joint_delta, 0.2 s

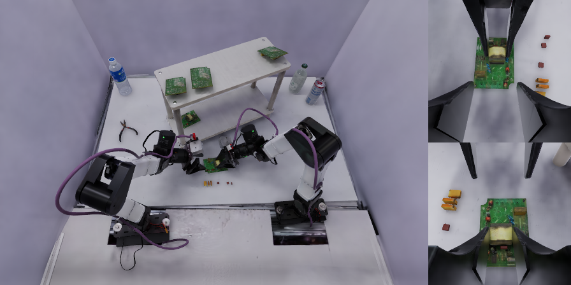R joints 33 104 34 31 -54 -34, 225 -6 31, -7 92 -38, 100 7 0, 28. L joints -28 85 28 16 51 33, 220 62 67, 8 -90 -42, -100 -10 1, 53. Camera -204 70 941, 50 -7 -86, -10 -99 1

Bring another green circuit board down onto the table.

R511506514493498511484 L500500500500500500501
